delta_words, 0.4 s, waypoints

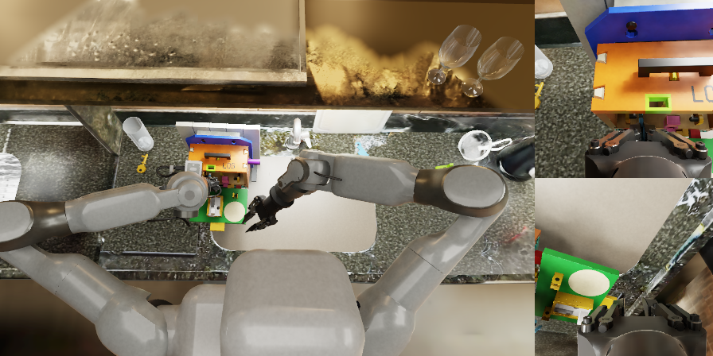R -48 1065 222, -56 78 -29, 42 -4 -91, 28. L -168 1065 370, 1 89 45, 100 2 -5, 6. Camera 1217, 1 94 33, 100 -1 0

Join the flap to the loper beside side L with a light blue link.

R right 0 open 1 L left 4 up 1 tipaway 0 close 6
